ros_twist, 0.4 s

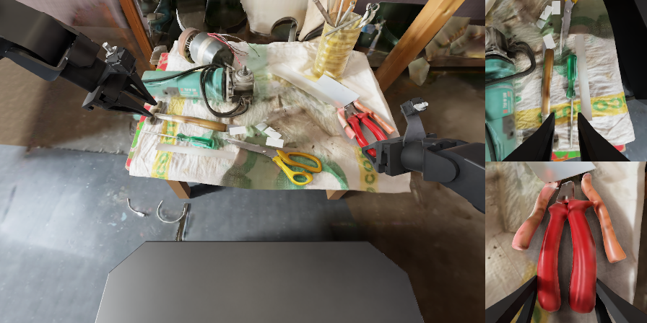R 495 -282 13, 66 17 -73, 25 -97 0, 57. L 524 215 118, 4 -60 -80, -96 21 -20, 24. Base. Camera 219 26 431, 50 1 -87, 0 -100 -1

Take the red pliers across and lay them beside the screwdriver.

right_twist: {linear: {x: -0.021, y: 0.000, z: 0.003}, angular: {x: -0.01, y: 0.05, z: 0.02}}
right_gripper: {position: 0.016}
left_twist: {linear: {x: 0.000, y: 0.000, z: 0.000}, angular: {x: 0.00, y: 0.00, z: 0.00}}
left_gripper: {position: 0.025}
cmd_vel: {linear: {x: 0.000, y: 0.000}, angular: {z: 0.005}}
